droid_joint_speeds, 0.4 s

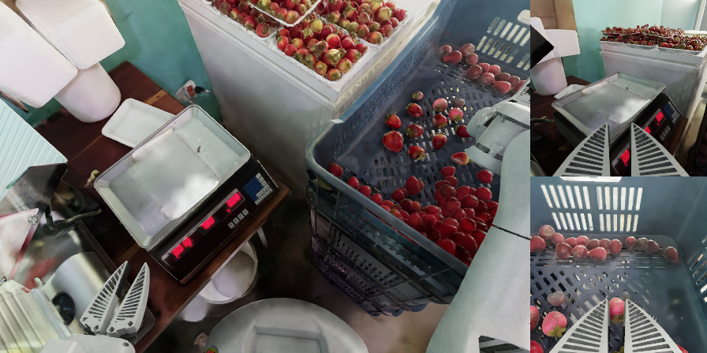R joints -17 2 16 -89 17 -70 -44, 704 -449 167, 55 -47 -69, -60 -80 6, 19. L joints 131 14 -11 -162 -16 16 10, 331 265 224, 91 1 -41, 0 -100 -3, 27. Camera 286 -23 767, 40 11 -91, 8 -99 -9

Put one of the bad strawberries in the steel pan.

[0.09, 0.03, 0.04, -0.09, 0.01, -0.17, -0.07, 0.84, 0.00, 0.00, 0.00, 0.00, 0.00, 0.00, 0.00, 0.77]
